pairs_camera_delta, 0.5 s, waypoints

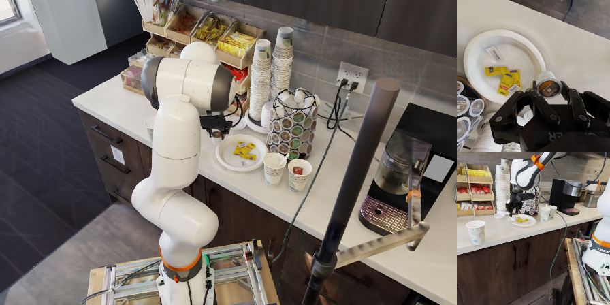R -49 -70 1458, 5 64 76, -94 -22 25, 51. Camera 1022, 0 -74 -67

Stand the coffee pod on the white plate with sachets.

position x=+57 y=+32 z=-30 rotation rx=+1.7 ry=-0.5 rz=-0.8 grip=-40
